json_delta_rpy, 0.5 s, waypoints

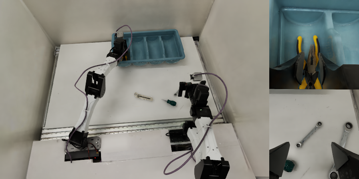R 252 -338 147, 91 -8 -39, -6 -100 7, 85. L 672 30 67, 90 -16 -40, -10 -98 16, 32. Camera -179 10 979, 47 -3 -88, -9 -100 -1

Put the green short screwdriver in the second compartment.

{"right": {"position": {"x": -19.1, "y": 17.1, "z": -20.2}, "rotation": {"roll": 1.4, "pitch": 3.6, "yaw": 19.8}, "grip": 0.75}, "left": {"position": {"x": -38.9, "y": 10.5, "z": 44.1}, "rotation": {"roll": 0.0, "pitch": -0.3, "yaw": -0.1}}}
